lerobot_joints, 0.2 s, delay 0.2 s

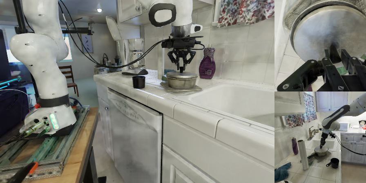R joints -7 8 7 -120 26 139 -67, 619 56 109, 22 30 -93, -78 63 3, 22. Camera 285 -617 198, 13 95 -28, 99 -15 -3
{"j1.pos": -6.9, "j2.pos": 7.8, "j3.pos": 7.5, "j4.pos": -120.1, "j5.pos": 26.0, "j6.pos": 138.5, "j7.pos": -67.1, "grip.pos": 26}

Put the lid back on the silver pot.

{"j1.pos": -6.7, "j2.pos": 7.7, "j3.pos": 7.8, "j4.pos": -121.3, "j5.pos": 25.7, "j6.pos": 141.6, "j7.pos": -66.5, "grip.pos": 0}
